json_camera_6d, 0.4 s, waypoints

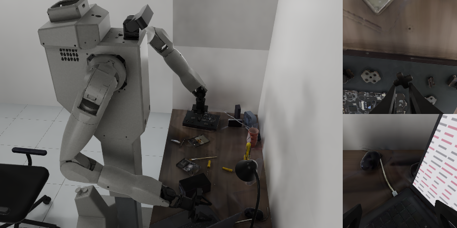R 175 452 1499, 93 35 11, -11 56 -82, 89. L 188 31 2175, -1 82 57, -98 -11 14, 16. Base. Camera 1334, 0 -83 -56
{"right": {"position": [0.175, 0.452, 1.499], "rotation": [0.347, -0.751, -0.562, -0.109, 0.563, -0.819], "gripper": 0.089}, "left": {"position": [0.188, 0.031, 2.175], "rotation": [-0.180, 0.561, -0.808, -0.984, -0.110, 0.143], "gripper": 0.016}, "base": [0.000, 0.000, 0.000]}

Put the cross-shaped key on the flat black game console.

{"right": {"position": [0.175, 0.452, 1.498], "rotation": [0.348, -0.750, -0.562, -0.109, 0.563, -0.819], "gripper": 0.089}, "left": {"position": [0.193, 0.024, 2.200], "rotation": [-0.201, 0.565, -0.800, -0.980, -0.120, 0.162], "gripper": 0.013}, "base": [0.000, 0.000, 0.000]}
